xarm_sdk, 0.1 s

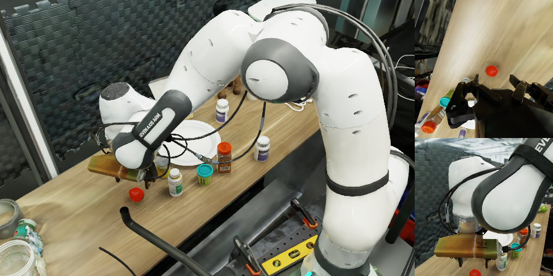R 506 283 80, 0 0 -100, 78 63 0, 82. Camera -209 529 995, 58 -41 -71, -58 -82 0
arm.set_servo_cartesian([506.5, 283.2, 80.3, -179.8, 0.0, 128.9])
arm.set_gripper_position(850)

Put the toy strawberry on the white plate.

arm.set_servo_cartesian([507.6, 283.1, 67.8, -179.8, 0.0, 128.8])
